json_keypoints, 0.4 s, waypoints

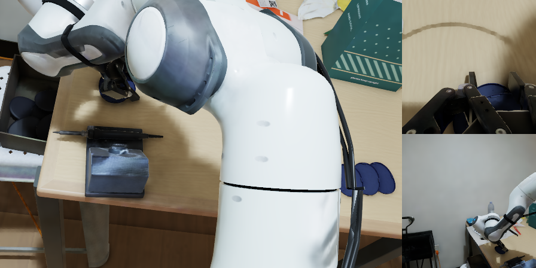R 615 -114 14, -26 -61 -75, -90 43 -4, 43. Camera 39 193 867, 42 -40 -82, -34 -90 26
{"arm": {"points": [645.6, -40.5, 104.2, 643.2, -127.4, 15.6, 586.1, -100.5, 13.3]}}

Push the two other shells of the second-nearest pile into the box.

{"arm": {"points": [669.0, 12.9, 76.6, 671.4, -71.8, -13.9, 612.7, -50.8, -13.7]}}
